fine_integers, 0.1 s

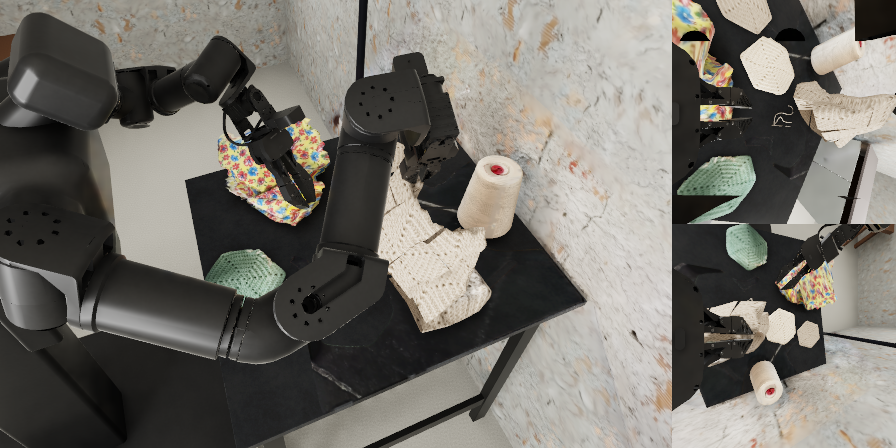R 578 -87 272, 19 39 -90, 97 -19 12, 9. L 412 88 92, 33 -52 -79, -81 -59 5, 21. Camera 194 -668 924, 23 61 -76, 93 -36 0
57786,-8745,27236,-22161,-18713,-5997,910,41216,8809,9229,24038,-11943,7921,2051

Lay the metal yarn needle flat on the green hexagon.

57818,-8738,27250,-22172,-18717,-6020,0,41705,6453,8603,24010,-12292,7790,1986
